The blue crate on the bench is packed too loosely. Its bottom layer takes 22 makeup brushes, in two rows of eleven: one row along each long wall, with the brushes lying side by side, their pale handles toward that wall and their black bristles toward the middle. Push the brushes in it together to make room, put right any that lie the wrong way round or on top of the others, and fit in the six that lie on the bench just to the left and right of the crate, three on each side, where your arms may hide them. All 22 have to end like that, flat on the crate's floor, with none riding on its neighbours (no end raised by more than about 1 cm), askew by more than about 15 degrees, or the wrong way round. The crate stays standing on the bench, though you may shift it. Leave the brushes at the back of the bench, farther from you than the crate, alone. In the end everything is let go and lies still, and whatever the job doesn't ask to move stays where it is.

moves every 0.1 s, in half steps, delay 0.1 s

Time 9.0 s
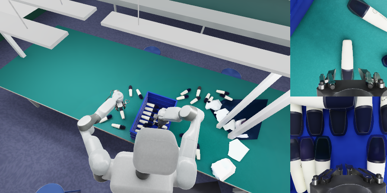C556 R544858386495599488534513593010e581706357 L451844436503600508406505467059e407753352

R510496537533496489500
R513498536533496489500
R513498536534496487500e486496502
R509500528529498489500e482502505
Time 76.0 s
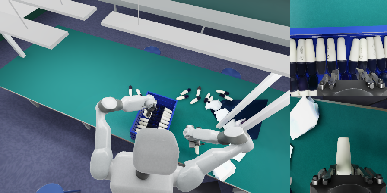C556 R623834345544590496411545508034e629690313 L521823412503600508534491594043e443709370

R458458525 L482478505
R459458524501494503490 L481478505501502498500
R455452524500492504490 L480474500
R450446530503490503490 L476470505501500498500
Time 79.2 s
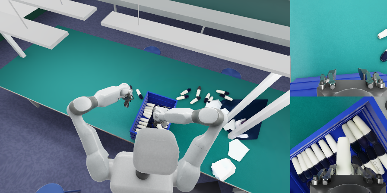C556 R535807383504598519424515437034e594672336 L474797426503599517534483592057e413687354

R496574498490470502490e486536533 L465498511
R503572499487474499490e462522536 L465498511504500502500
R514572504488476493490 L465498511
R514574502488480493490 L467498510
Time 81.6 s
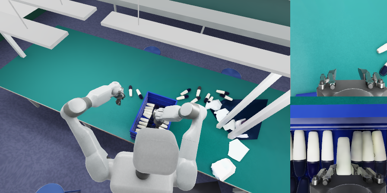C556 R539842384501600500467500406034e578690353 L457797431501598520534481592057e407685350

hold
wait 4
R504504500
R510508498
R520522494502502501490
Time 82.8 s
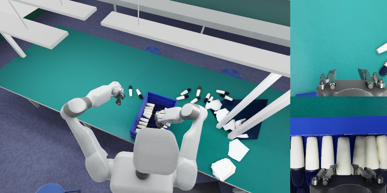C556 R543849383500600501466501406034e581695354 L457797431501598520534481592057e407685350

R504540495e507540510
R501522498500500500514e511526505
R498510499499500502510
R499500502500500500508
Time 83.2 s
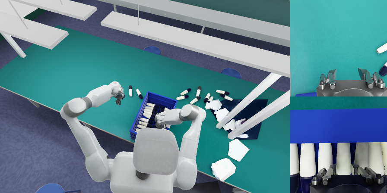C556 R543856383500600500466500406039e581701356 L457797431501598520534481592057e407685350

R500498500
R498480499
R498464499
R493428510
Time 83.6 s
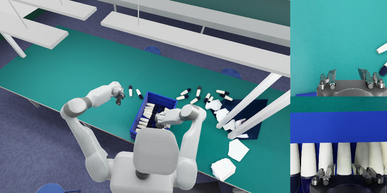C556 R543854383500600500466501406043e582699355 L457797431501598520534481592057e407685350

R487404519
R482388531505500504500
R481388533505500509500
R479396539504502511500
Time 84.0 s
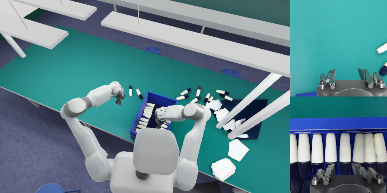C556 R541836386498600500466500406043e583687350 L457797431501598520534481592057e407685350

R475402548505502509500
R473410551506500507500e485448474
R472414553508500508500e480452476
R478408545505502509500
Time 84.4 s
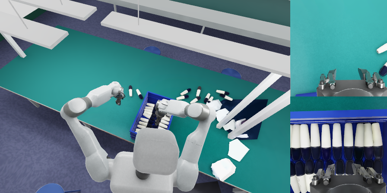C556 R535818393492600503466500406043e584677344 L457797431501598520534481592057e407685350

R485398535505502509500
R486390531507502510500
R487386529507500510500
R490386528507500510500e497446453
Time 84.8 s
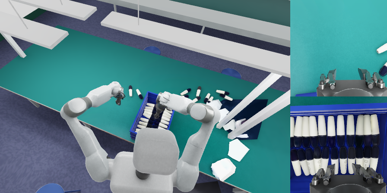C556 R532799399485599505465499406043e584668337 L457797431501598520534481592057e407685350

R491386526507502510500e493448451
R497430516505502504500
R500474509
hold
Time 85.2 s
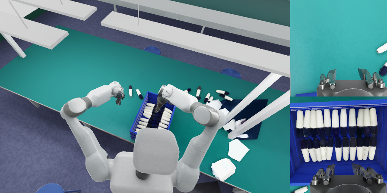C556 R530782403480598508464501407043e584660330 L457797431501598520534481592057e407685350

hold
hold
hold
hold
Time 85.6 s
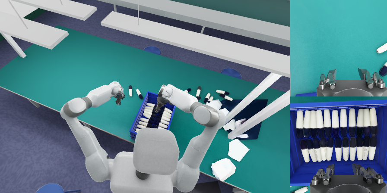C556 R530782403480598508464500407043e584660330 L457797431501598520534481592057e407685350

hold
hold
hold
hold
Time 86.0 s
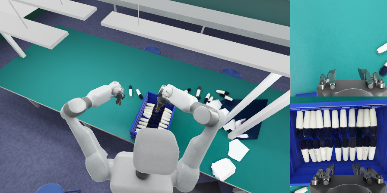C556 R530782403480598508464500407043e584660330 L457797431501598520534481592057e407685350

hold
hold
hold
hold
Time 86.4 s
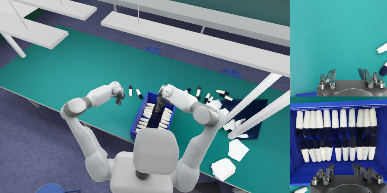C556 R530782403480598508464500407043e584660330 L457797431501598520534481592057e407685350

done
